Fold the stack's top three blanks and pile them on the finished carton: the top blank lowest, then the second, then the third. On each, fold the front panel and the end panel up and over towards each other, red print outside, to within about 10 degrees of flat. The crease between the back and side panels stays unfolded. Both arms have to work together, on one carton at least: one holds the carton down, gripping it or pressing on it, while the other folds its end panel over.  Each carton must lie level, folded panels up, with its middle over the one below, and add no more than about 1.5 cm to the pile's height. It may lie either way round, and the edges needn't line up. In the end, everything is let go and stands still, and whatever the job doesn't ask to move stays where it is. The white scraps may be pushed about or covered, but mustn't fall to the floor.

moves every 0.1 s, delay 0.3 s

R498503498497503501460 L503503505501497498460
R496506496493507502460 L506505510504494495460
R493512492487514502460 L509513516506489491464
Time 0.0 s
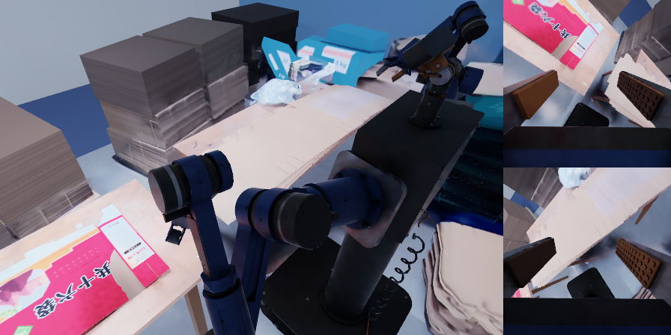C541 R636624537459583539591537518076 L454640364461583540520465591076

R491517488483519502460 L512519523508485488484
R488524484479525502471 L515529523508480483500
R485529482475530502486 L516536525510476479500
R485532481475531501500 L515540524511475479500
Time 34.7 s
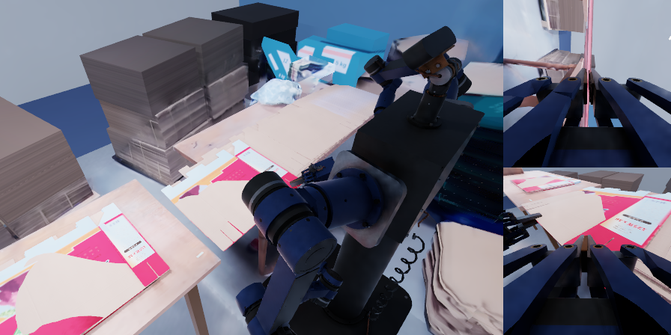C541 R541705465413550498498500600000 L507714430432500573492401493002

R513488499
R526481500 L499492499499500501498
R536475501 L498483498499500502498
R543488511 L490470492498499503498
R547501518 L483460486497499505498
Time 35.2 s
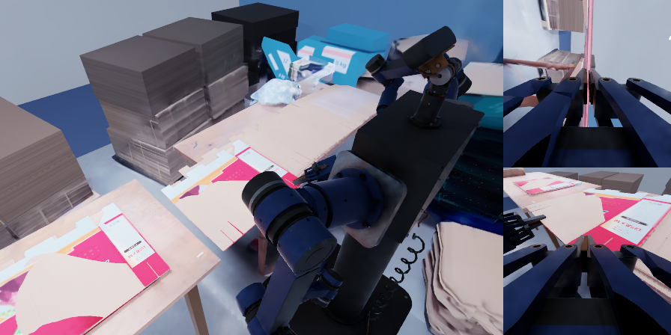C541 R545701464413550498498500600000 L507713430432500573493400493002

R545513523 L465472473498500503498
R544521525 L449485462
R535531524 L442494458
R527539522 L441499458499499501498
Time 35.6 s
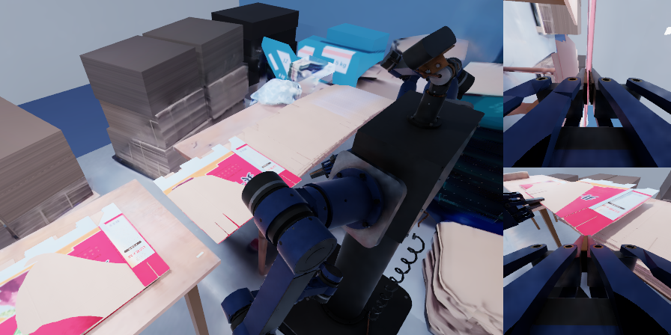C541 R563697469413549498498500600000 L502700425431499573498400497002

R519531516 L440500457
R512521510 L442500457
R505511505 L440500457
R502503501 L441500457
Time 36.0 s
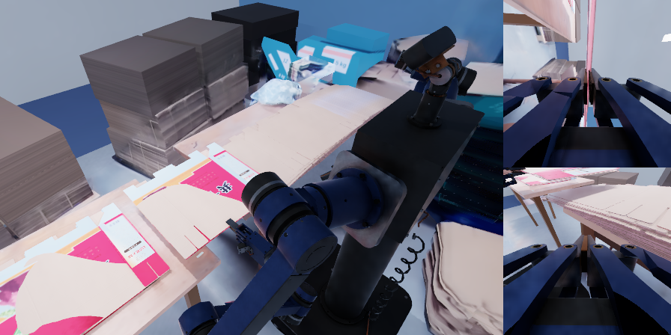C541 R576709478413550498498500600000 L478698408431499572498400498002

R500500500 L441500457499499501498
L441499457
L442499457
L442499457498499501498
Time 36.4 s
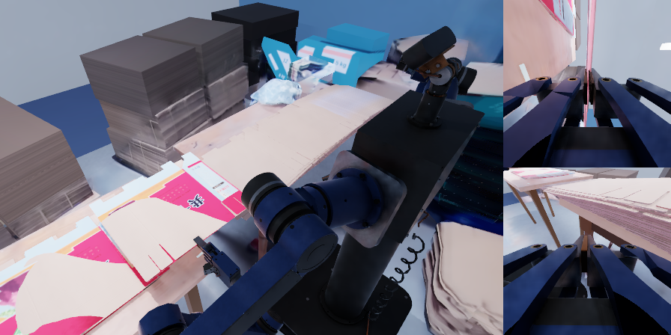C541 R578714481413550499498500600000 L453698389430500572498400498002

L441499457
L441498458
L442499458
L442499457
